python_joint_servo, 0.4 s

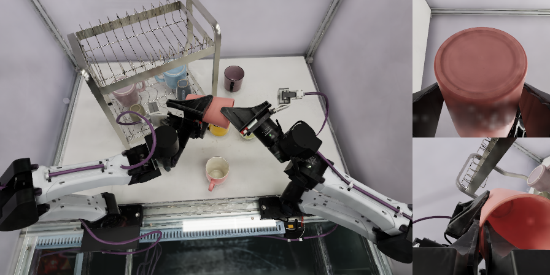R joints 49 35 30 18 9 60, 194 -81 356, 76 62 22, 45 -23 -86, 6. L joints -68 70 43 26 -43 -91, 232 -30 314, 91 -42 -1, 1 -1 100, 80. Camera -155 -4 857, 47 -3 -88, -6 -100 0
right.servo_j([0.860, 0.613, 0.519, 0.307, 0.161, 1.051])
right.gripper.move(0.006)
left.servo_j([-1.194, 1.220, 0.743, 0.448, -0.755, -1.591])
left.gripper.move(0.080)

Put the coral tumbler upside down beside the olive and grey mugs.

right.servo_j([0.846, 0.614, 0.521, 0.317, 0.136, 1.056])
right.gripper.move(0.000)
left.servo_j([-1.194, 1.234, 0.772, 0.442, -0.755, -1.594])
left.gripper.move(0.057)
